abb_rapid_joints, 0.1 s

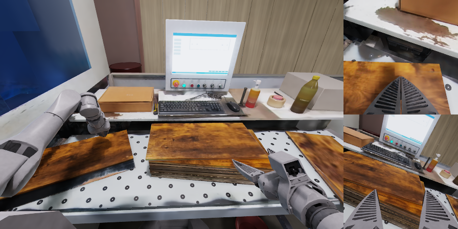R joints -155 6 6 -167 -21 -24 16, 118 -274 220, 92 -3 -38, 10 -94 33, 119. L joints 46 38 19 -71 -91 58 59, 434 423 67, 46 21 -86, 42 -91 0, 0. Base. Camera -225 23 615, 85 -1 -52, -1 -100 0
T_ROB_R: MoveAbsJ [-155.0,5.8,6.1,-167.0,-21.1,-24.4,15.8], vmax, fine, tool0;
T_ROB_R: g_MoveTo 118.8;
T_ROB_L: MoveAbsJ [46.5,37.6,18.9,-71.2,-91.4,58.5,59.4], vmax, fine, tool0;
T_ROB_L: g_MoveTo 0.0;
Set_base [0.0,0.0,0.0];

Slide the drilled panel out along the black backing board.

T_ROB_R: g_MoveTo 118.6;
Set_base [9.3,4.9,0.0];
